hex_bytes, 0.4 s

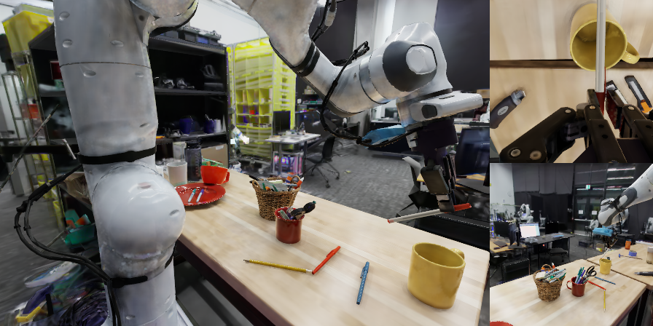R 391 192 426, 22 94 -24, 76 -1 65, 12. Camera 409, 0 24 97, 100 0 0

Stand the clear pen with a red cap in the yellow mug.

8018058017F87FB803FFF
